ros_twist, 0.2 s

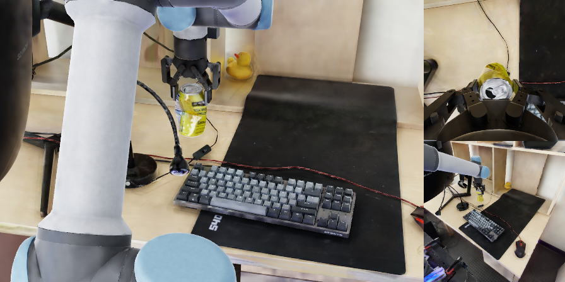R 700 136 138, 0 0 -100, -14 -99 0, 68. Camera -483 -107 712, 86 14 -50, 16 -99 0

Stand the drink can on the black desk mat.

twist: {linear: {x: 0.004, y: -0.049, z: 0.000}, angular: {x: 0.00, y: 0.00, z: 0.00}}
gripper: {position: 0.068}
